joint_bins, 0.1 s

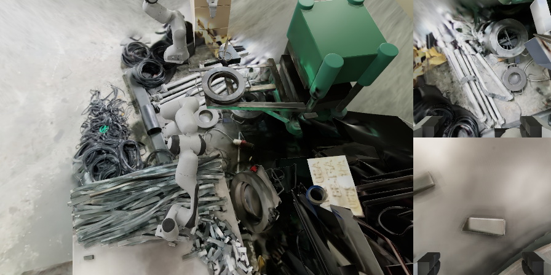R joints -75 61 -29 -75 35 136 36, -85 -1141 58, -3 -13 -99, -97 24 -1, 75. L joints 8 -45 18 -160 14 115 60, 278 523 326, 0 0 -100, -1 -100 0, 69. Camera 105 -1332 1781, 3 45 -89, 100 -7 0

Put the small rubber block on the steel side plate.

126 133 129 134 128 128 128 246 128 128 128 128 128 128 128 229
